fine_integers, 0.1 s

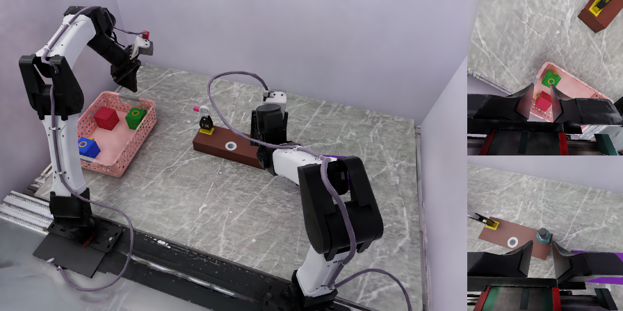R 405 -89 130, 87 25 -43, 27 -96 -1, 45. L 449 368 161, 29 -46 -84, -85 -53 0, 39. Camera -211 -204 799, 59 21 -78, 33 -95 -1
40487,-8901,13010,-25086,-3399,-15792,4462,44899,36804,16084,24318,-13403,7119,3893

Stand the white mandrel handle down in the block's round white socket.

42429,-8686,12928,-25124,-3084,-16122,4490,44900,36803,16089,24318,-13415,7140,3978
